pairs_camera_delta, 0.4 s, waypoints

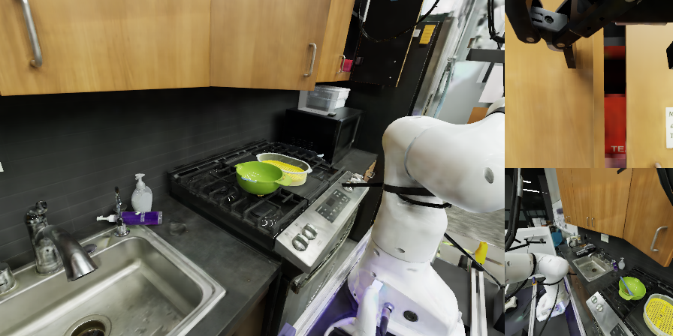R 260 -590 777, -82 6 57, 54 -29 79, 88. Camera 727, 9 -91 -41

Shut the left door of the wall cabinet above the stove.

position x=-36 y=-24 z=+52 rotation rx=+0.8 ry=+3.0 rz=+1.3 grip=+1
